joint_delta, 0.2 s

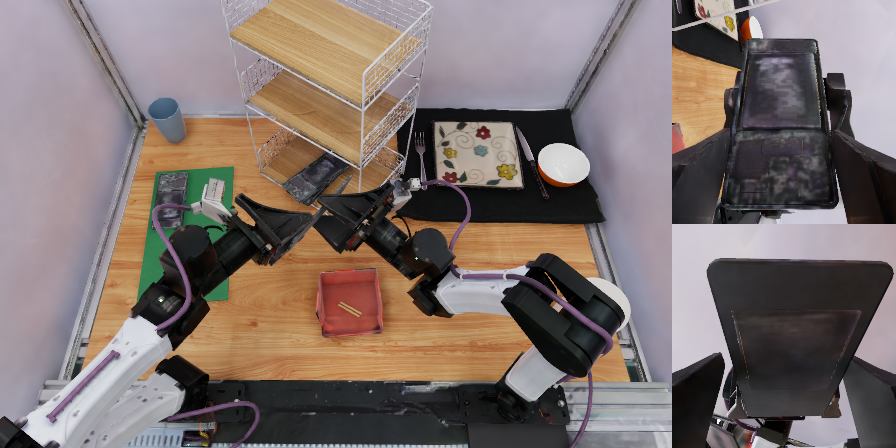R joints 46 92 35 75 -6 93, 267 49 289, 58 76 29, 17 24 -96, 87. L joints -30 44 32 8 12 -71, 238 87 289, 74 -67 -8, -15 -28 95, 75. Camera -162 5 971, 51 2 -86, 1 -100 -2

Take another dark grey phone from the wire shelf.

R502501499501502501500 L495497500510490500460
